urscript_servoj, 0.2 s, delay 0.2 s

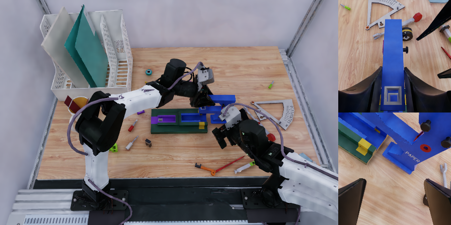R joints 41 46 18 2 17 -11, 242 -164 110, 83 35 -43, 50 -81 30, 83. L joints -39 110 77 10 49 19, 325 -111 174, -1 -97 -26, -100 1 1, 26. Camera -200 51 920, 53 0 -85, -1 -100 -1
servoj([0.7238, 0.7952, 0.3064, 0.0275, 0.2918, -0.1966]) # right
rq_move(0) # right
servoj([-0.6805, 1.9148, 1.3421, 0.1669, 0.8515, 0.3238]) # left
rq_move(176) # left

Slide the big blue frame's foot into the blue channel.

servoj([-0.6506, 1.8804, 1.2893, 0.1945, 0.8717, 0.3343]) # left
rq_move(255) # left
